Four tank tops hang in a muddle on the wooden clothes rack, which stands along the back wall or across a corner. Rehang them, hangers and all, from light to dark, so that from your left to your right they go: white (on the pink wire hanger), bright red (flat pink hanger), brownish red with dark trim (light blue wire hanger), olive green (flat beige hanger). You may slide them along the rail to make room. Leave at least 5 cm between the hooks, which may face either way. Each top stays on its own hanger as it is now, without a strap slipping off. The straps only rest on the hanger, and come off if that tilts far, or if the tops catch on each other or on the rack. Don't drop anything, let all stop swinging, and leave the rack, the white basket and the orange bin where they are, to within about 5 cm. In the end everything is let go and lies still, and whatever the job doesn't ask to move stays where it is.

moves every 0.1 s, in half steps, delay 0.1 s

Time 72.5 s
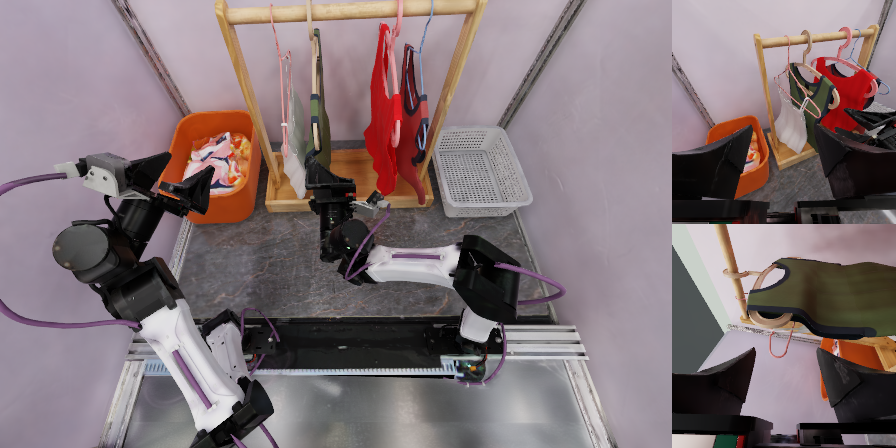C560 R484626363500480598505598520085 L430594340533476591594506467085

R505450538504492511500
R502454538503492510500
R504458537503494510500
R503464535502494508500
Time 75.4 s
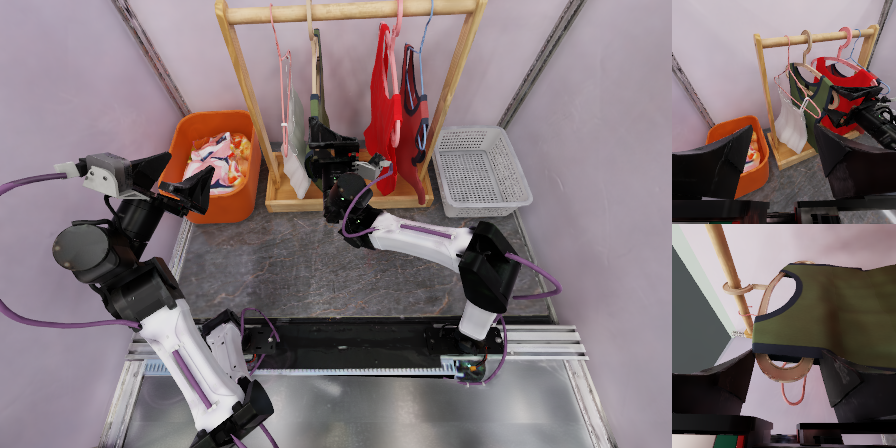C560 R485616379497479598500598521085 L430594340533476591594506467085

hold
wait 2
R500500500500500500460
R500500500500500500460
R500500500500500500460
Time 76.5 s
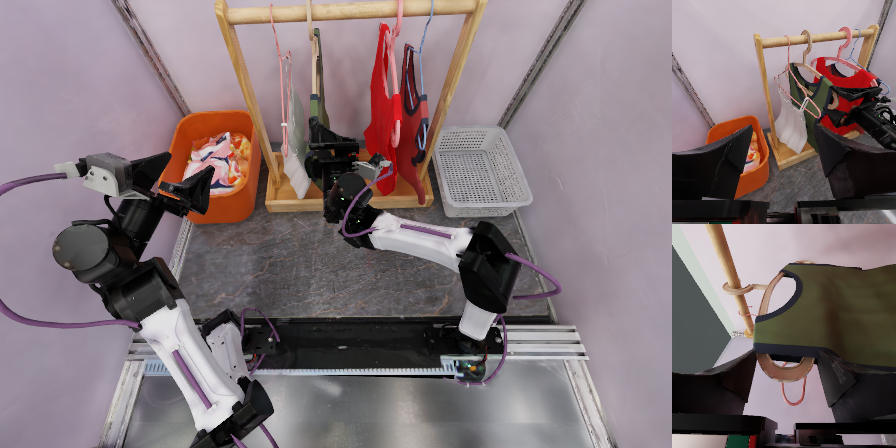C560 R485616379497479598500598521080 L430594340533476591594506467085

R500478496
R502480495
R503482494
R503482494
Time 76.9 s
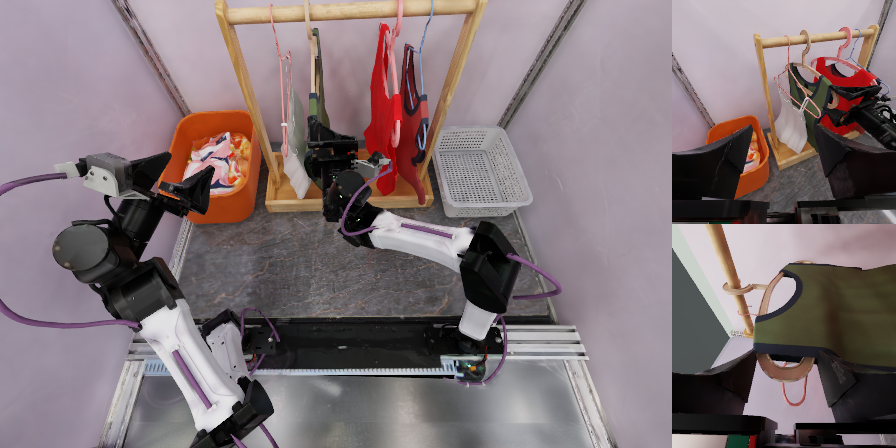C560 R484615380497480598501598520080 L430594340533476591594506467085

R503484494
R503482494
R503484494
R503484494
R503484494
R505484493
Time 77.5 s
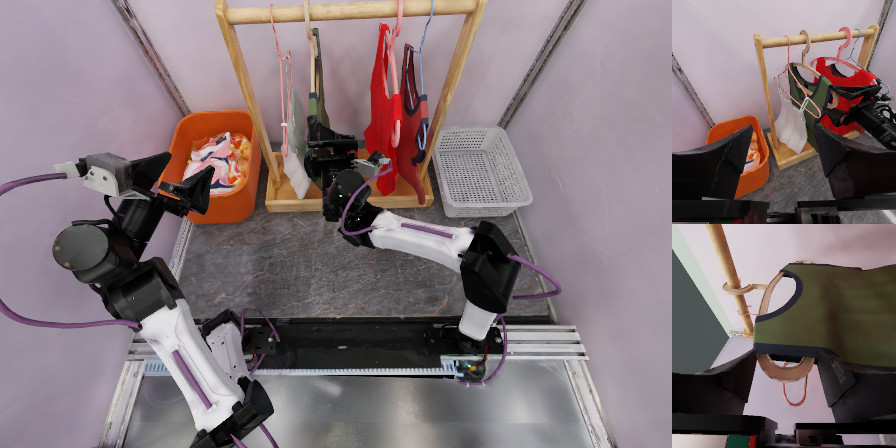C560 R484615380497480598501598520080 L430594340533476591594506467085

R506486494
R507486496
R507486496
R507486496
R507486496
R507486496
R505488497
R504488498
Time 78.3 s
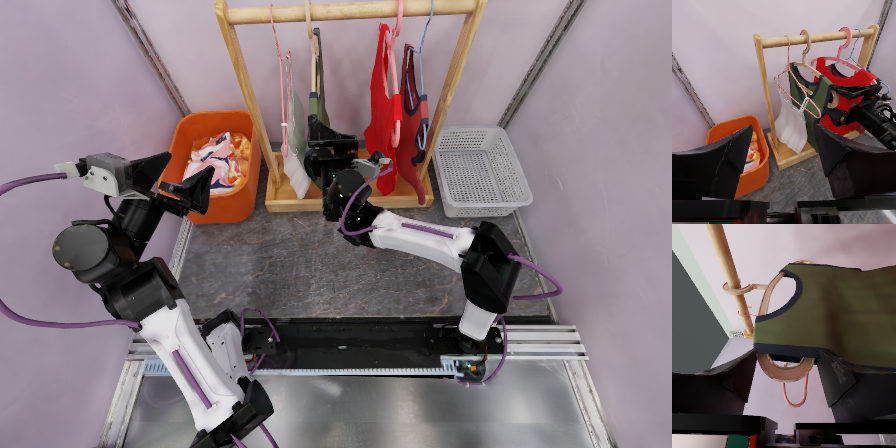C560 R485615380498480598501598520080 L430594340533476591594506467085

R501492497
R499494498
R499496498
R499496498
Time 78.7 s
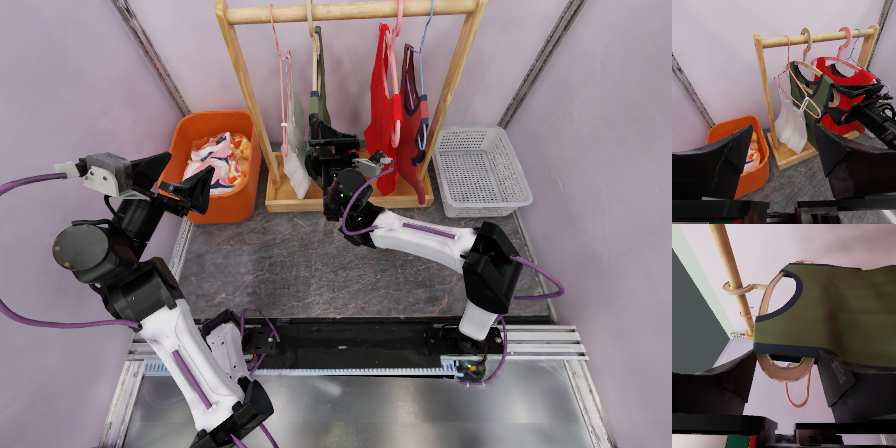C560 R485614380498480598501598520080 L430594340533476591594506467085

R499496498
R499496498
R499496498
R499496498
R499492494
R498488488
R500482479
R499478473
R501476470
R502480471
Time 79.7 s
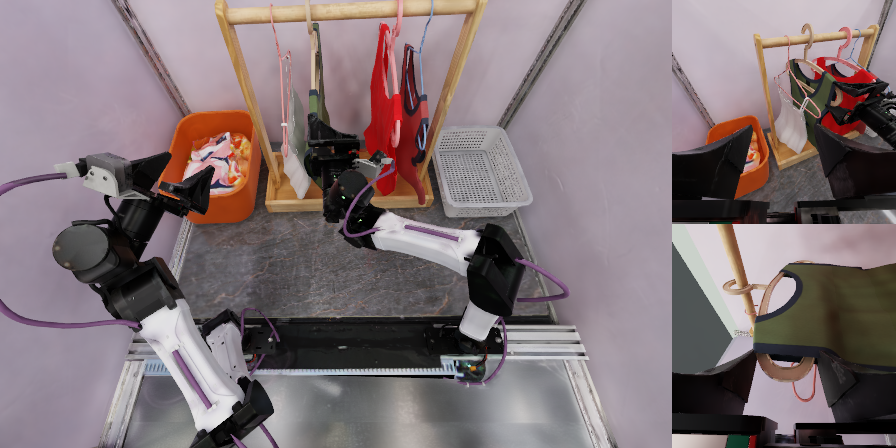C560 R485611377497479598500598521080 L430594340533476591594506467085

R502482471
R502480471
R502484471
R501490472
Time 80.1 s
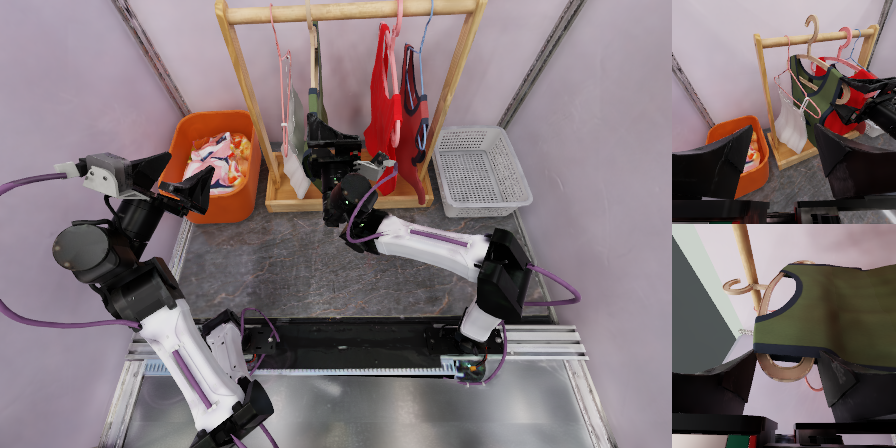C560 R485607372497478597498597522080 L430594340533476591594506467085

R499498478
R498504483497502495490
R498506488497502495490
R497512495497502495490
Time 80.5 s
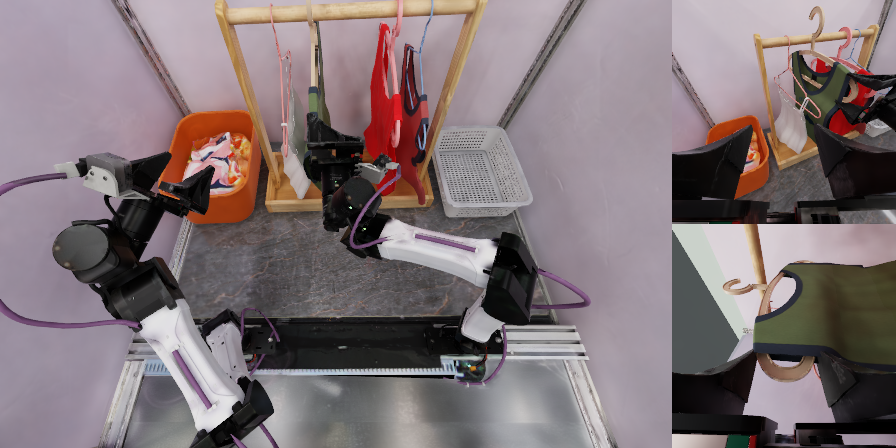C560 R486604368497477597498597523080 L430594340533476591594506467085

R496514497
R496514500
R496514500
R494514501
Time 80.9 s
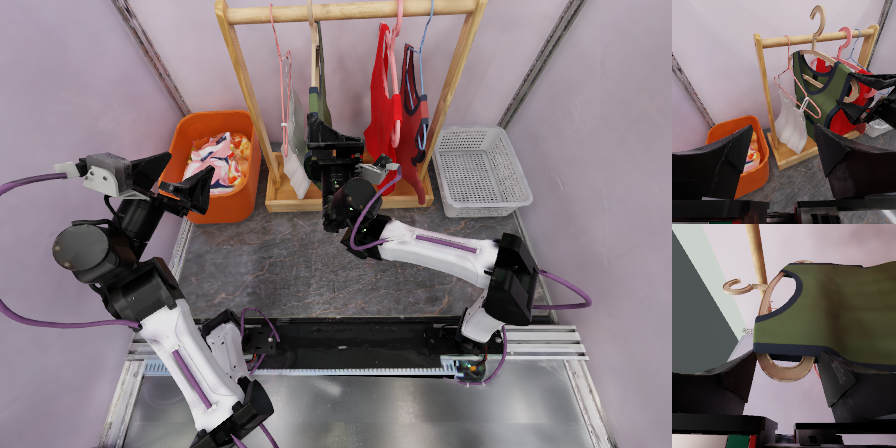C560 R486603367498478597498597522080 L430594340533476591594506467085

R494514501
R494514501
R494514501
R494514501
R495512503
R496512502
R496512502
R496512502
R496512502
R496512502
R496512502
R496510502
R496508502
R496506502
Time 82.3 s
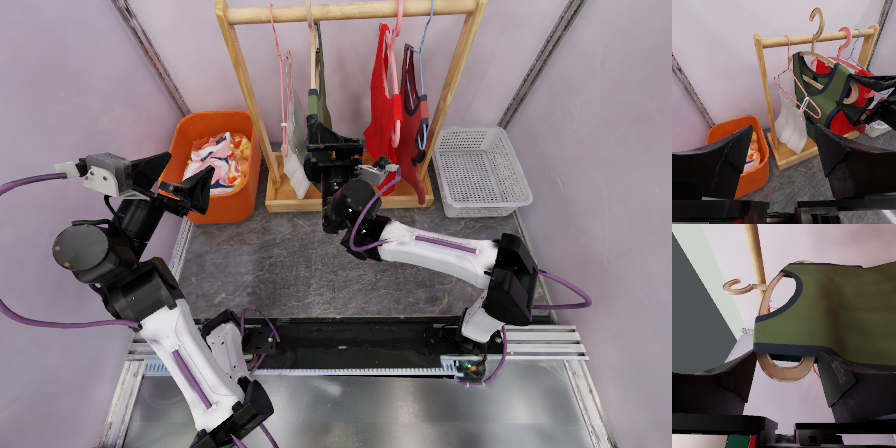C560 R486604367498478598499598522080 L430594340533476591594506467085

R496506502
R498504501
R498504501
R498504501
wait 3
R502500492
R506498481
R516492455500496500490
R529478429501494502490
R539462430504496507490
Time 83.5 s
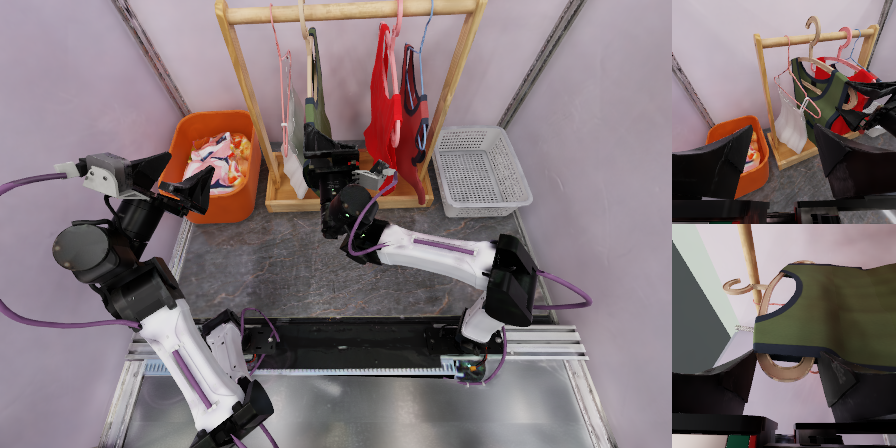C560 R484609365495481598504598520080 L430594340533476591594506467085

R558440427505494513490
R566436429505492513490
R568448428504492511490
R570450427503486510490
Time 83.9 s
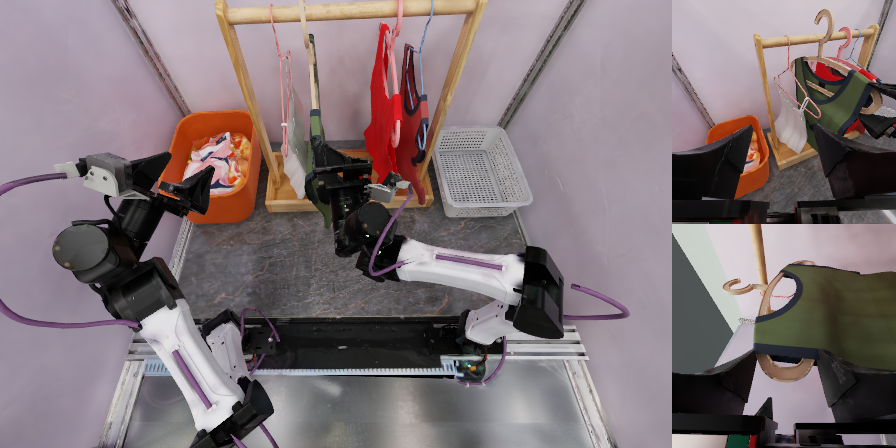C560 R489605353490480597502598521080 L430594340533476591594506467085

R572456431502482508490
R565468444500482504490
R562468443500476504490
R554470441502470504490
